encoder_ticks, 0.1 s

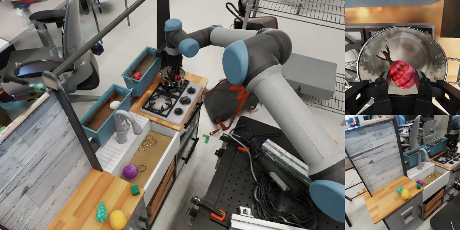R joints -213 -15 41 -113 -91 -35, 788 -354 81, -5 0 -100, 3 -100 0, 40. Camera 327 539 975, 30 -56 -77, -88 -47 0
-372,1873,2509,764,1010,1654,40

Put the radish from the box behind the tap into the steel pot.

-372,1874,2507,764,1010,1653,54
